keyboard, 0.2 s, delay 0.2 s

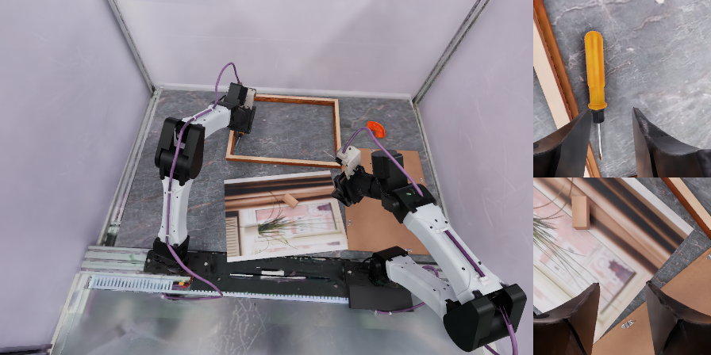R 221 748 372, -55 66 52, 69 0 73, 43. L -79 865 686, 20 81 55, 95 -3 -30, 37. Camera 910, 1 88 48, 100 -1 0

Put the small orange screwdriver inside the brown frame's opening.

L> a1 f1 w5 q1 x1
